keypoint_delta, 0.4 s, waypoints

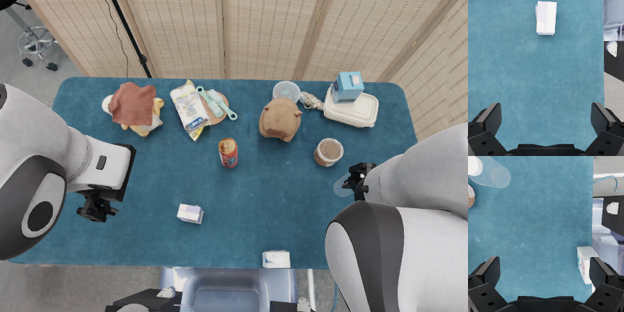R 236 519 92, 1 100 3, -9 4 -100, 85. L -249 528 134, 1 100 0, -11 1 -99, 85. Camera 833, 0 93 37, 100 0 0

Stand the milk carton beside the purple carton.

R530525529498500499502499499 L546520482501501500498501501
